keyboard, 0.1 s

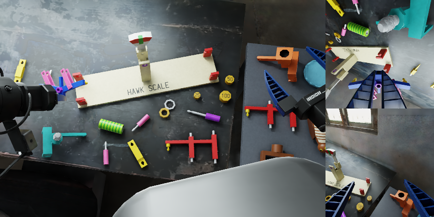R 265 644 288, -47 25 84, 87 -2 49, 102. L -246 757 253, 41 86 30, -91 41 7, 12. Camera 869, 0 96 29, 100 0 0

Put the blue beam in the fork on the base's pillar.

L> d27 r12 w1 k4 q1 l3 x12
